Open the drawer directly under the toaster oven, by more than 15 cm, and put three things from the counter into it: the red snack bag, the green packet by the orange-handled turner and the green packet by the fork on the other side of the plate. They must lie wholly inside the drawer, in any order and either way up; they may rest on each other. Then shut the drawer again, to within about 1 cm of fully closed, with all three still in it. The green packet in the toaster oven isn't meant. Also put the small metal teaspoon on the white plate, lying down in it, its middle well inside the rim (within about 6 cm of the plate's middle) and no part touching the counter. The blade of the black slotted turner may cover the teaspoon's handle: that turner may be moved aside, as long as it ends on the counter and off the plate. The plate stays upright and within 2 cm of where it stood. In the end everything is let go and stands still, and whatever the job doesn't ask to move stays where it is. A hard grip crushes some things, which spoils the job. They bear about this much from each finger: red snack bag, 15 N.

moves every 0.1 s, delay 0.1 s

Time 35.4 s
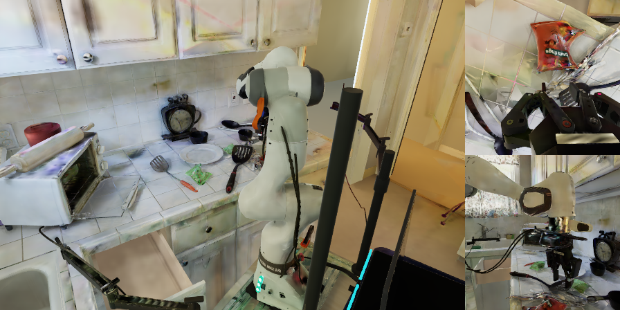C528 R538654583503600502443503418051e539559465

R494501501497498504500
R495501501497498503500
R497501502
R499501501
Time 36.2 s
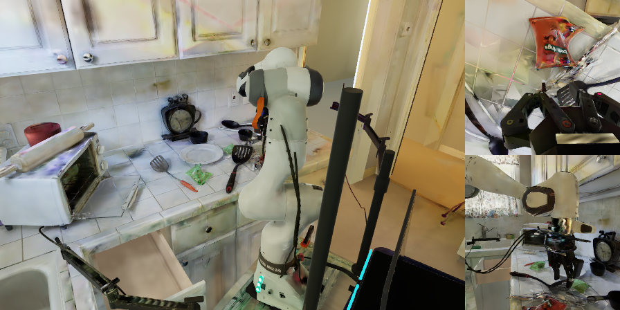C528 R536654584500600499445499417051e539560468

hold
R500514499500499500500
R500529499
R500542499500497500500
R503549498
R505550497
R513536495503504500500
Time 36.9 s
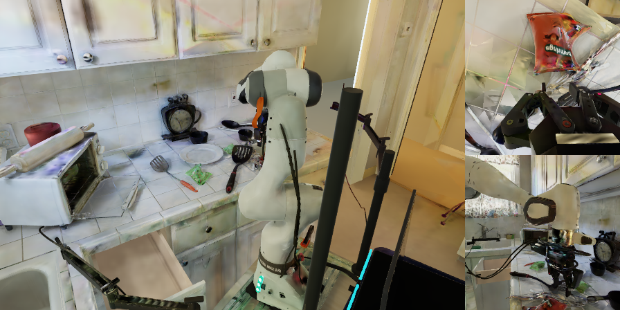C528 R537666583500600497447497415051e539562470

R519522494503509499500
R527509494503517499500
R532502493503523499500
R533500491503527499500
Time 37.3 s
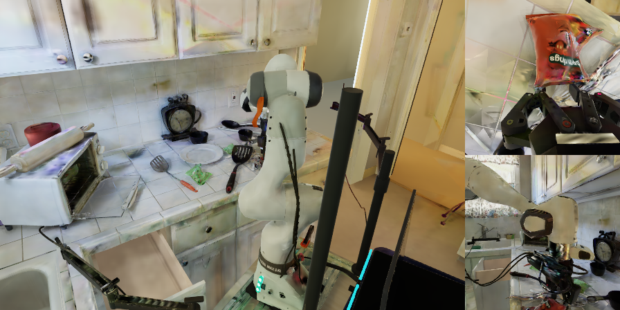C528 R544672582500600496438497422051e540562472

R533500488503529499500
R532500484503530499500
R529499481504529499500
R520498483504522499500
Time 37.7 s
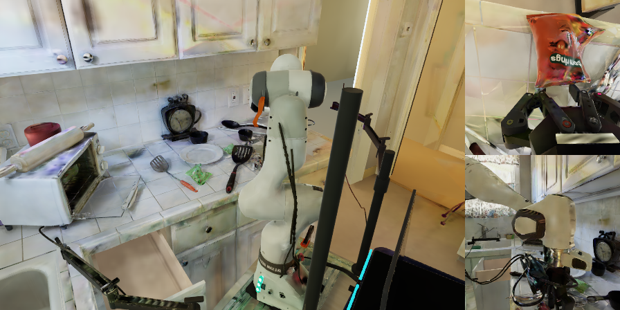C528 R556672579499600496418498443051e542562471

R515498483503519499500
R512498483503518499500
R511498484503517499500
R511498485503515499500
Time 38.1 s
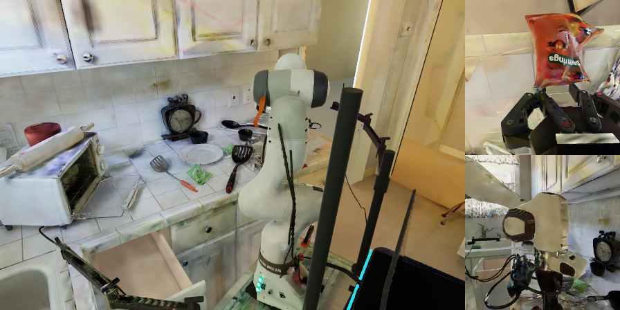C528 R560672576499600496411498455051e543561469

R507498488503512499500
R505499489503510499500
R504499489504510499500
R505499489504510499500
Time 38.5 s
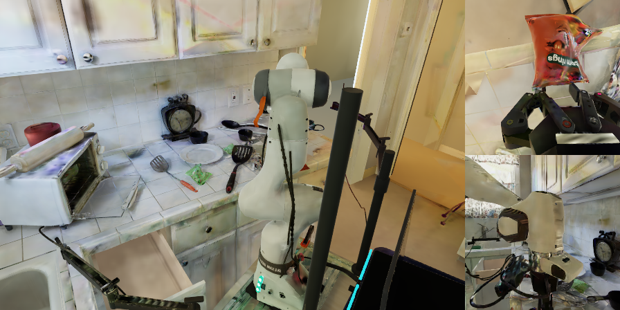C528 R563672574499600497407498463051e544560467

R506499488503510499500
R506498488503510499500
R504498490503508499500
R501498492503506499500
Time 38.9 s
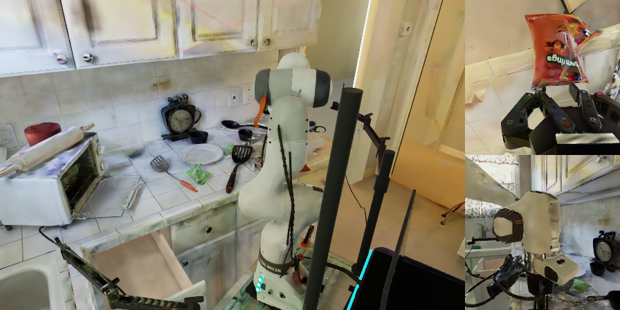C528 R565672572499600497405498470051e544560466

R500499494503505499500
R499499495503504499500
R499499495503503499500
R499499495503503499500
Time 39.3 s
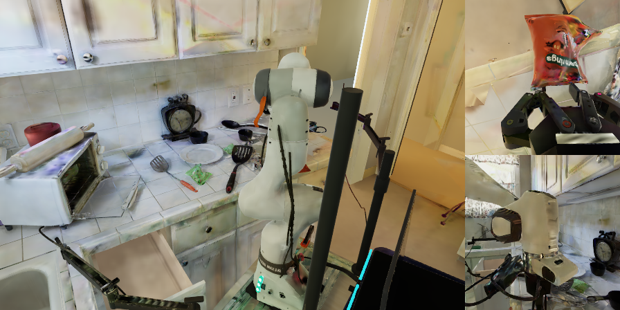C528 R565672572499600497404498471051e544559465

R499499495503502499500
R499498495
R499499497
hold
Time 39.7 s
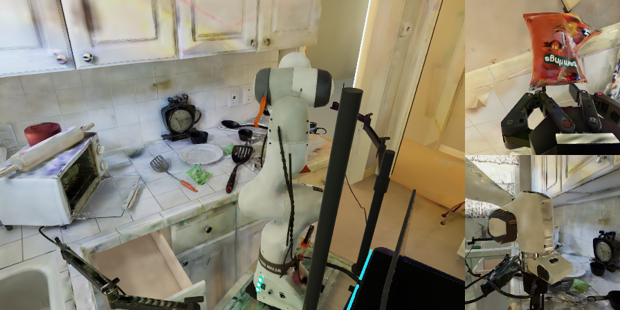C528 R565672571499600500404499473051e544558463

hold
hold
R501501502
R502501502
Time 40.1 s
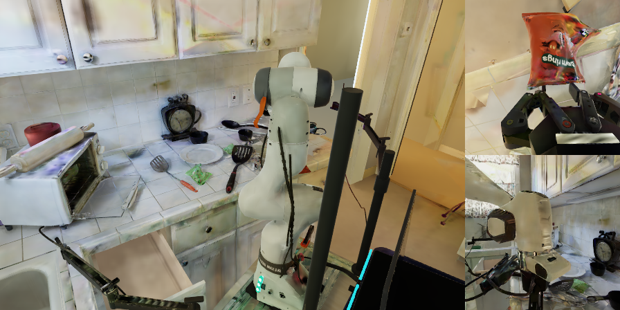C528 R564671570499600500404499473051e543558462

R502501502
R502501502
R502501502
R502501502
R503489508500501503537
R504477513501501507537
R509470512503503515533
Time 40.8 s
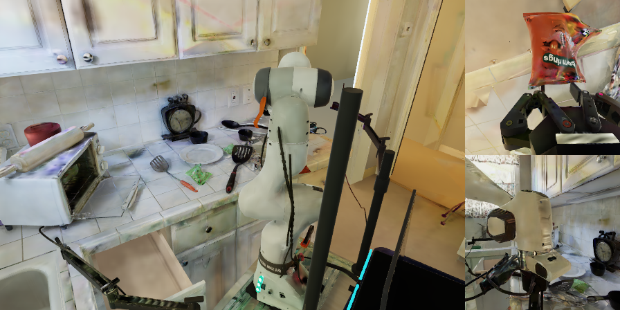C528 R565670572499600501403500474064e544558462

R512467506503503523524
R517470498504503528515
R519473493504502530506
R518479490503501530500
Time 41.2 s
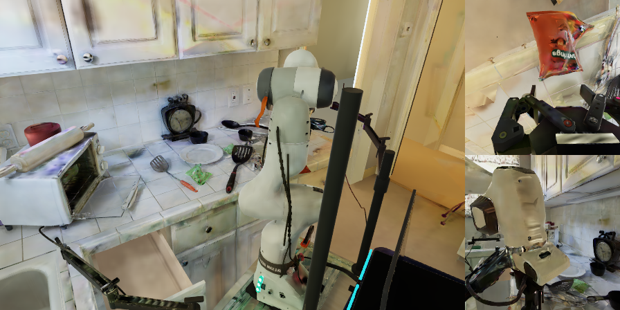C528 R572661571475597506405476481088e547558462

R515484488503500531500
R514491488502500531500
R515497488502500531500
R517501487501499531500
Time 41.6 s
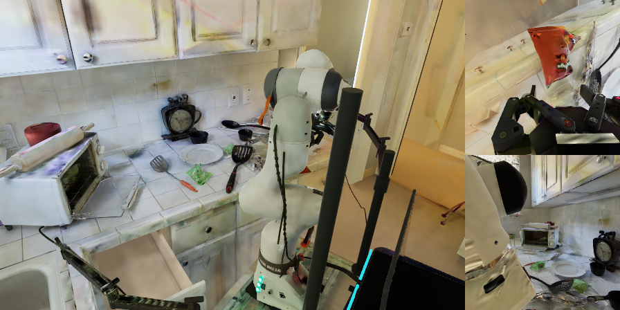C528 R577659565452587507413453484088e552560463

R518501487502499532500
R520501488502499532500
R521500489503500532500
R520500491502499532500
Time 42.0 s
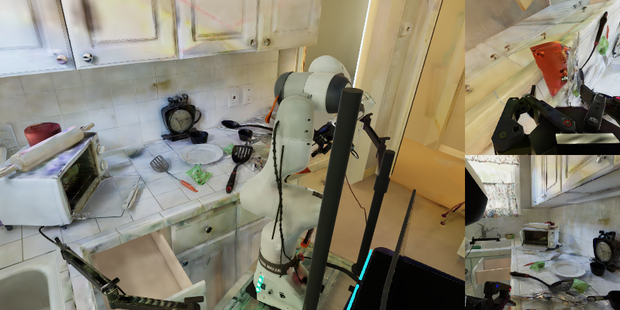C528 R583661558429570507430430488088e561565469

R519501492502499532500
R516503495501498531500
R514506497500497531500
R510508500498495531500
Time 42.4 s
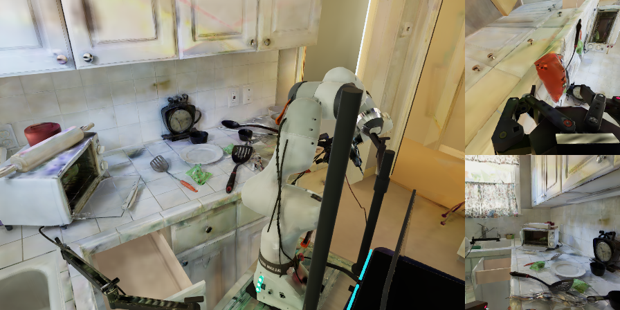C528 R587663552412547505452412492088e572575477

R507510502498493531500
R505512504497493531500
R505513505495493530500
R499510505495493528500
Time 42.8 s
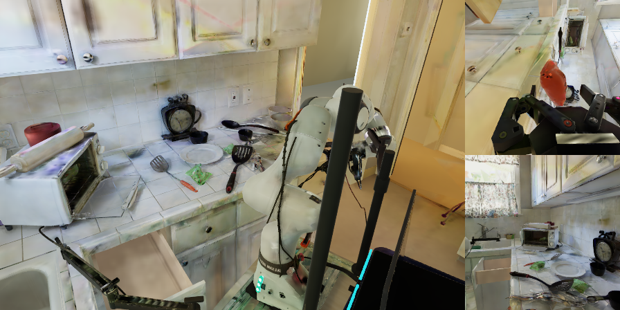C528 R587669549403522496478403498088e583590484

R493508505496494526500
R486501505499496519500
R483494506501498513500
R483487506502500508500
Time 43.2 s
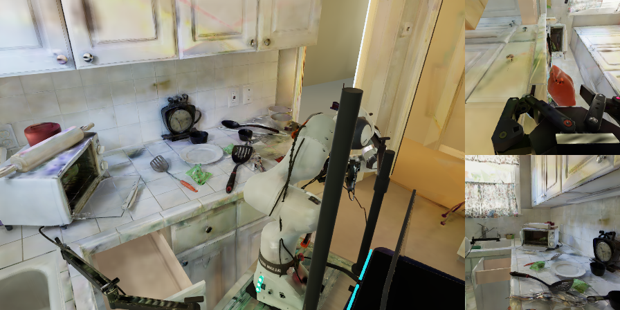C528 R582675548401504489495400504088e588602489

R489483506503501506500
R488482504503502505500
R487483503503503505500
R486483502503503505500
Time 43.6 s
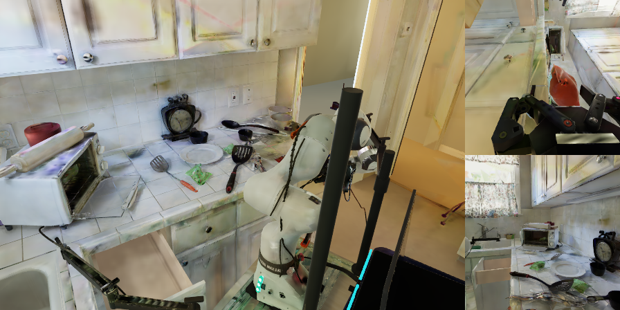C528 R579675549401503488496400504088e587603490

R485484502503503504500
R485485503504504504500
R486486504504504503500
R486487504504504503500
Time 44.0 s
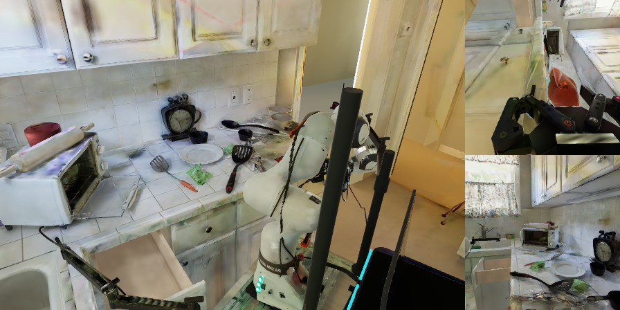C528 R576674548401502487498400505088e586601490

R489488505505504503500
R491488505505504503500
R494489505505505503500
R495489506505505503500
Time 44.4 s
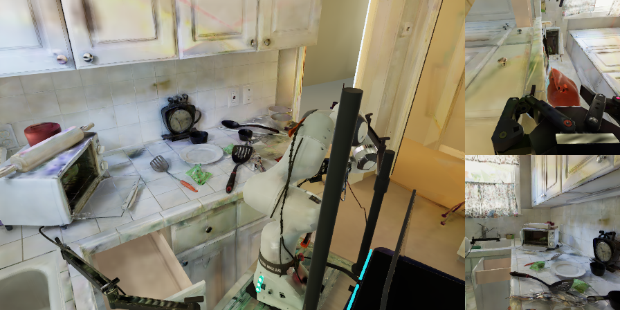C528 R574673548401501487498400506088e585599490

R496489506505505503500
R497489506506504503500
R498490504505503502500
R499493503504503501500
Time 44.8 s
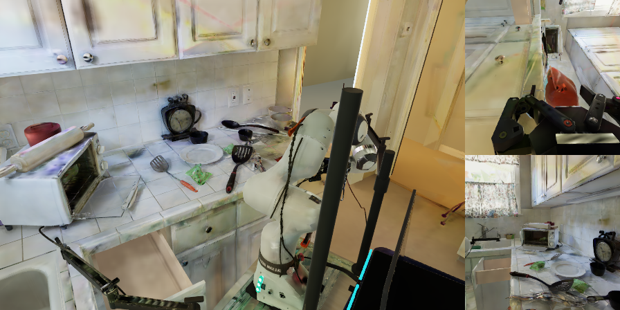C528 R573672549401500489499400503088e585598489

R500496501
hold
hold
hold
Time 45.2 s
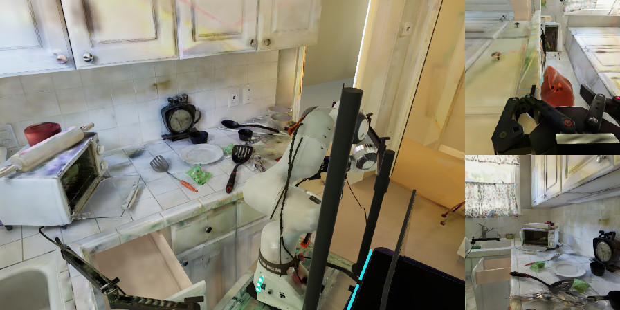C528 R573670549400500491500400500088e585597488

hold
hold
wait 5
R501501501499499500481
R501501501499499500481
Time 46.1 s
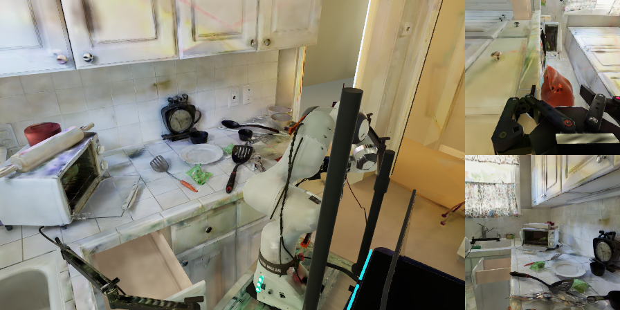C528 R573670549400500491500400500084e585596488

R501501501499499500485
R501501501499499500495
hold
hold
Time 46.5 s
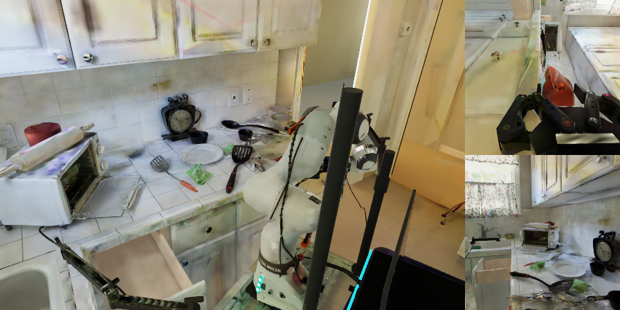C528 R573670549400500491500400500069e585597488

hold
hold
hold
hold
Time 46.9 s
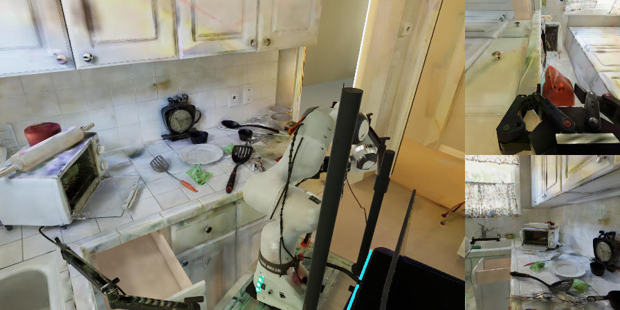C528 R573671550400500491500400501069e585597489

hold
R501498494500506501500
R503497489500512501500
R504497484500518501500
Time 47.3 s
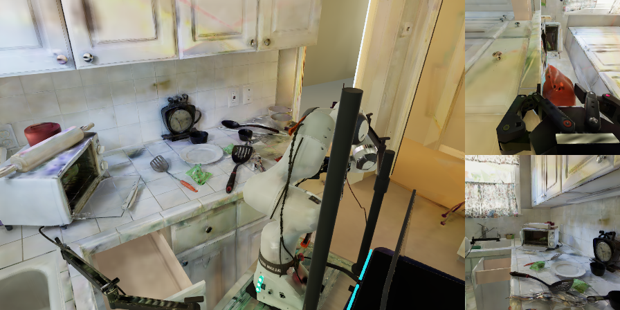C528 R574671549400500492500400502069e585596488

R504495481501522500500
R501494484502518499500
R497492488503513498500
R494493493503508498500
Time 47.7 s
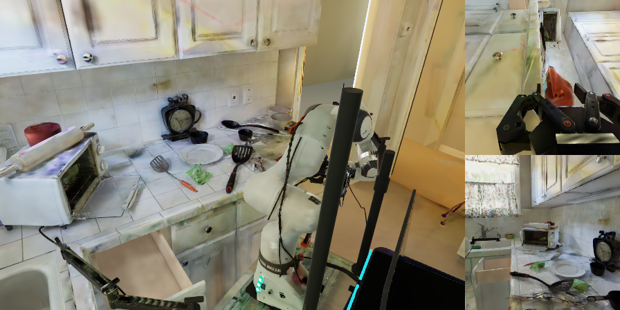C528 R577671545400498507502400504069e586592485

R492495497503505498500
R493497498503504498500
R493498498503504498500
R493498498502503498500
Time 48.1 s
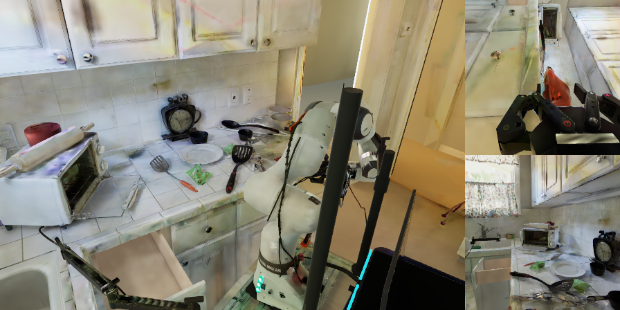C528 R576671545400499510501400502069e585589483

R494498497
R495499497
R497501498
R499502499500500501495
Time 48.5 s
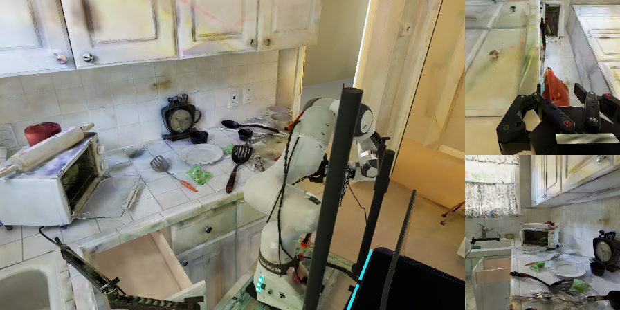C528 R574670544401500511500400501069e583587482

R501502500500500501495
R502502501
R502501501
R502501501
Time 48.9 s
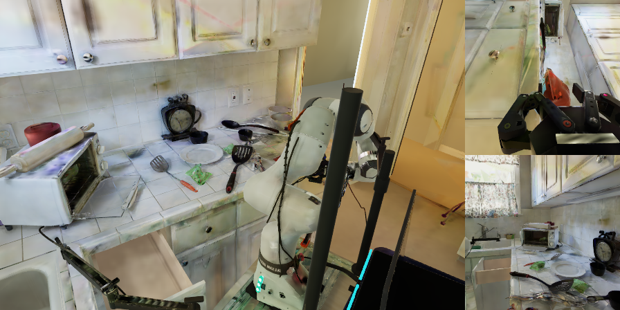C528 R574670544401500512500400501064e583587482

R502501501
R502501501
R502501501
R502502501
R502502501
R502501501500500500518
R502501501500500500518
R502500500500500500515
R502500500500500500506
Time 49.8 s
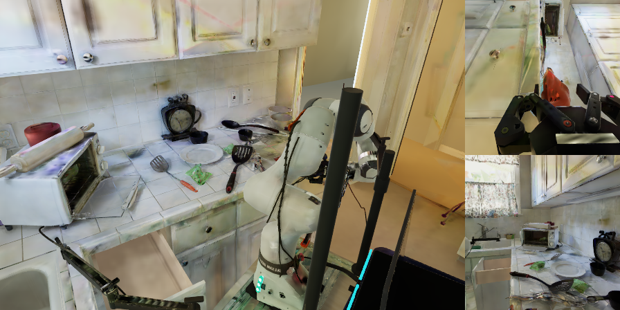C528 R574670545401500512500400501083e584587482

hold
hold
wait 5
R498499502500494500500
R496499505500490500500
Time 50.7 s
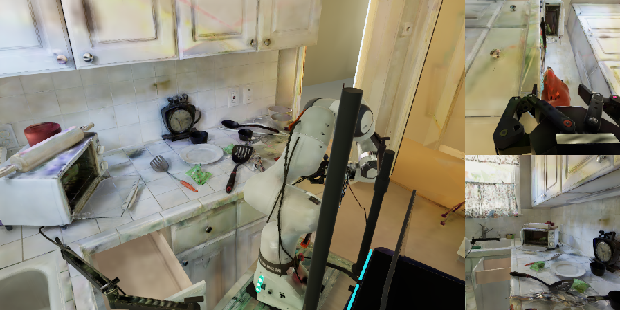C528 R575670545401500512500400500083e584588482

R494500506499487500500
R492503506498484500500
R492504505498483499500
R493504505498482499500
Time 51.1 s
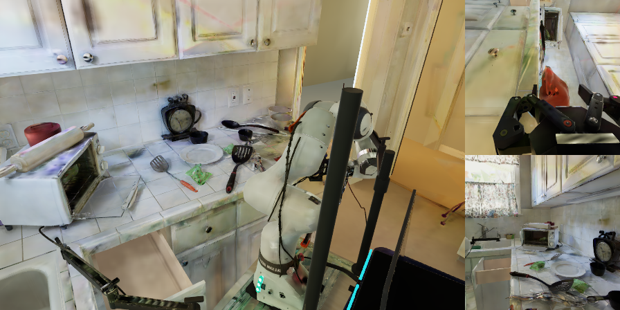C528 R574669547400499502501400499083e584591485

R495504504498485499500
R497504501497489499500
R499503499497492499500
R500502497497495499500
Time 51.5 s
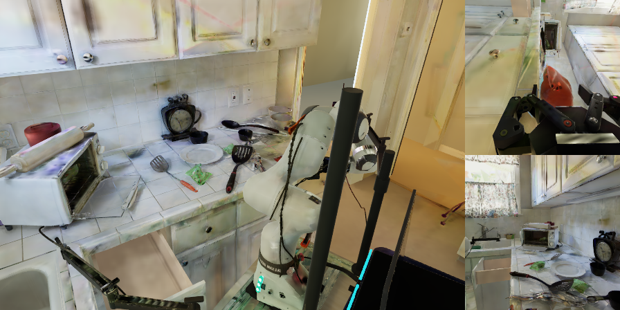C528 R572670549400499493501400499083e585596488

R500501496498496499500
R499500496498496499500
R499500497498497499500
R499500498
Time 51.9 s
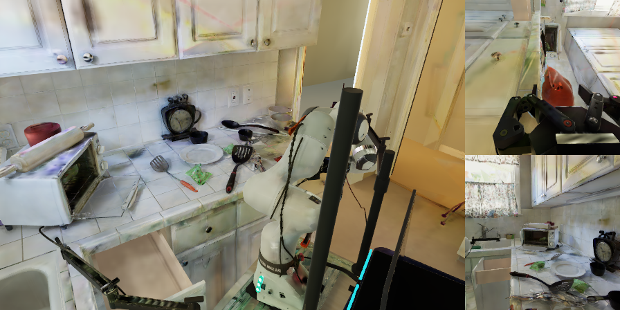C528 R573671549401499490501400500083e585597489

hold
hold
hold
hold
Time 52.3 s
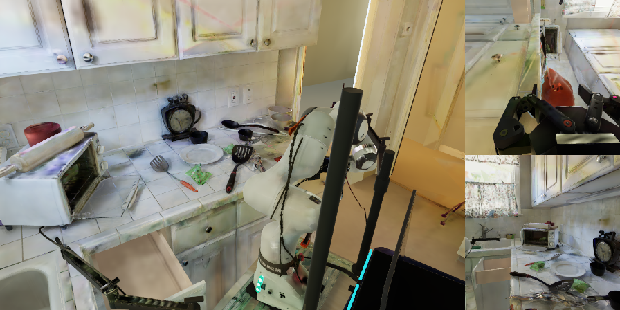C528 R572671548401500489500400501083e585597489

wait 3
R500498500500500500488
R500496500500500500488
R500496500500500500486
R500497500
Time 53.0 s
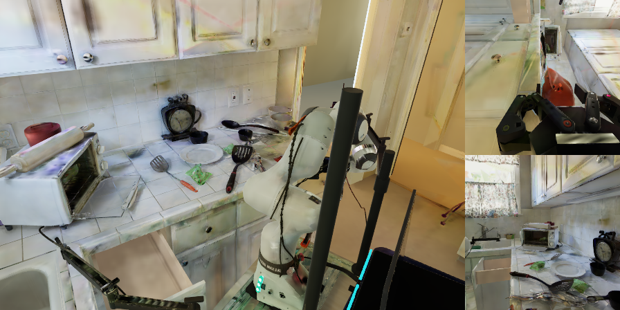C528 R572670548401500489500400501070e585597489

R500497500
R500497500
R500497500
R500497500
R500498500
R500498500
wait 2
R500498497500504500500
R501499495500507500500
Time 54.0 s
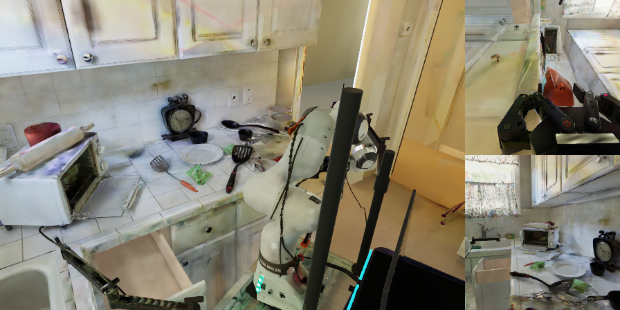C528 R573670548401500489500400501065e585596488

R501499492500510500500
R501501492500512500500
R500502493501514499500
R499502494502515499500
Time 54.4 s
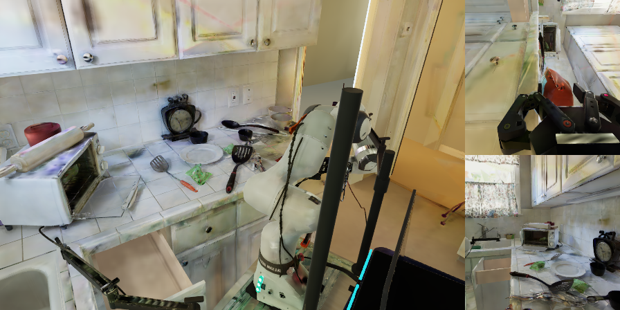C528 R574669545400499496501400503065e585593485

R498502497503513499500
R497502499503510499500
R496503502503507499500
R496504504503505499500
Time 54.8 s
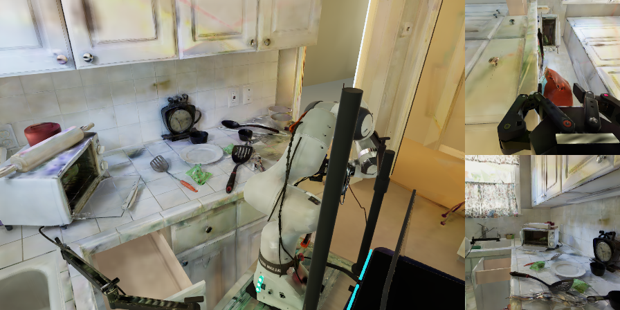C528 R574668543400498501502400504065e585590483

R496505505503505498500
R497505505503505498500
R497504503502504499500
R498502502
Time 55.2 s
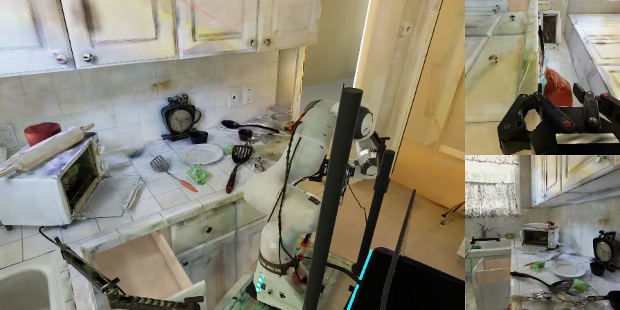C528 R574669544400499505501400502066e585589483

R498502501
R499501501
hold
hold
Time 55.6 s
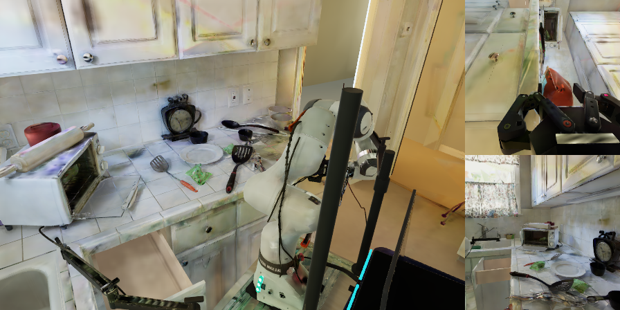C528 R573669544400499506501400501066e584588483

hold
hold
hold
R501501500500500500517
R501500500500500500517
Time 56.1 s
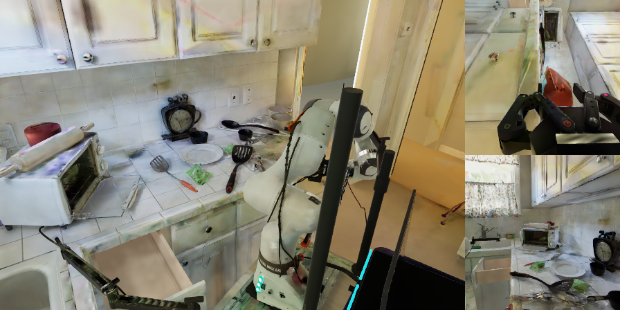C528 R573669544400499506501400501069e584588483

R501500500500500500514
R501500500500500500505
hold
hold
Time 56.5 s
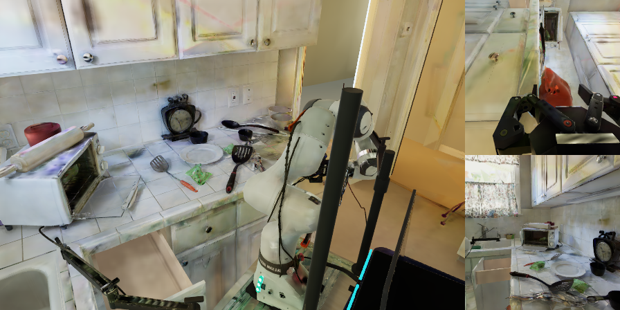C528 R574669545400500506500400501083e584589483

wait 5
R499501503500496500500
R498501506500492500500
R497502507500490500500
R495503507499487500500
R495505505498485501500
R496505504497484502500
